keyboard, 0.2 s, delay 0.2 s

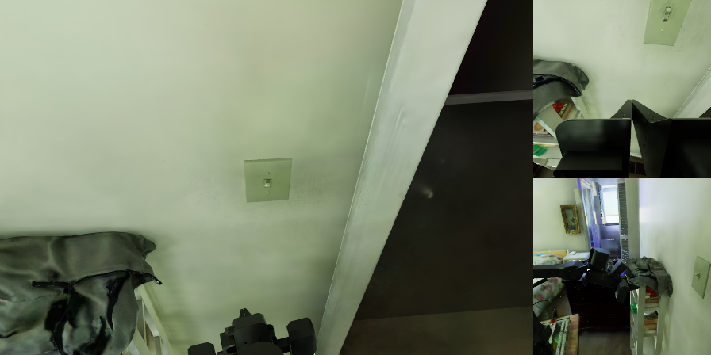R -34 843 295, -21 41 89, 97 -1 24, 0. Camera 1182, 0 83 55, 100 0 0

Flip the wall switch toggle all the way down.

> d13 r16 w40 i6 e3 j1
